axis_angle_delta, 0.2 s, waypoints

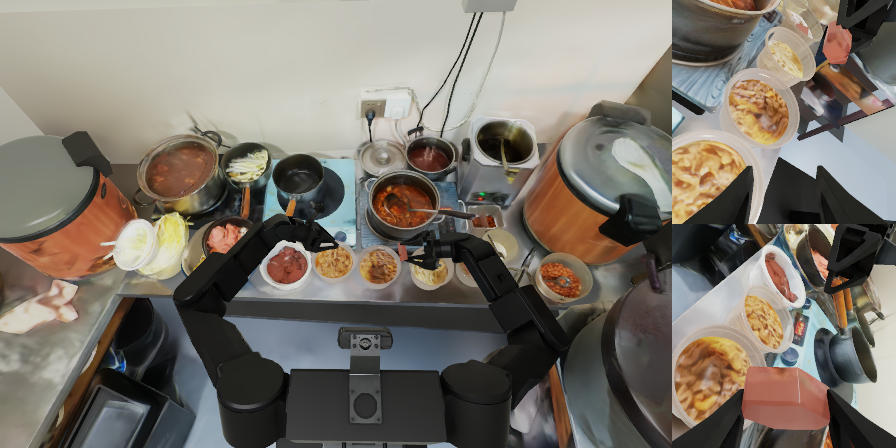R 462 -148 218, 10 92 -39, 61 25 75, 51. L 486 73 223, -4 -87 -50, -76 -30 58, 40. Camera -86 38 1331, 50 2 -87, 2 -100 -1

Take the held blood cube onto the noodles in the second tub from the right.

right position: -1.9 -4.0 0.0; rotation: -0.97 -0.19 0.14 28.0; gripper: 5.0
left position: 0.8 12.0 -1.0; rotation: 0.98 0.15 0.15 15.1; gripper: 3.1
